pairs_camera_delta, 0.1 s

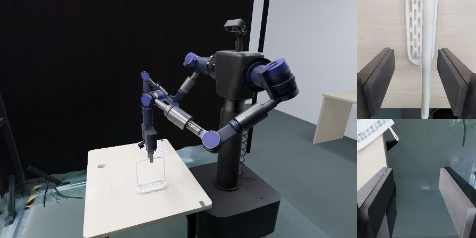R -244 -29 1739, 1 94 35, -32 -32 89, 37. L -145 202 1108, 1 94 34, -34 -32 88, 36. Camera 763, 0 -94 -34

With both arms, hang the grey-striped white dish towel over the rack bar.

R: position x=+0 y=+0 z=+0 grip=-1 | L: position x=-1 y=-25 z=-8 rotation rx=+0.1 ry=-0.2 rz=+0.1 grip=+1
